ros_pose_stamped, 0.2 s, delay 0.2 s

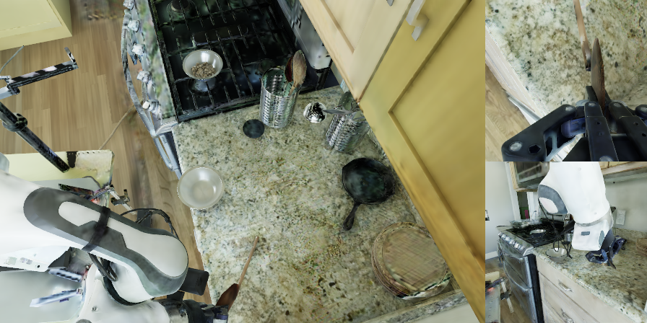R 520 -240 130, 53 13 -84, 83 -29 48, 7. Camera 561 -267 945, 4 44 -90, 100 -8 1
pose: {position: {x: 0.5200, y: -0.2404, z: 0.1300}, orientation: {x: 0.760, y: 0.585, z: 0.258, w: 0.115}}
gripper: {position: 0.0067}

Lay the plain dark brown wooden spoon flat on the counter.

pose: {position: {x: 0.5411, y: -0.2647, z: 0.0725}, orientation: {x: 0.757, y: 0.589, z: 0.263, w: 0.104}}
gripper: {position: 0.0004}
